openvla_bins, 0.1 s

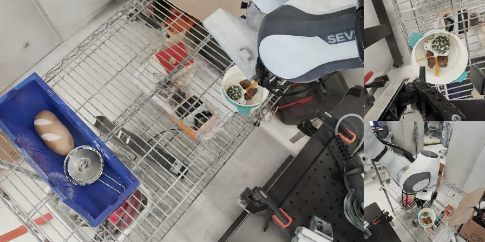R 153 -123 667, 0 34 94, -56 -78 29, 63. Camera 748, 0 -35 -94

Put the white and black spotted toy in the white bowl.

done
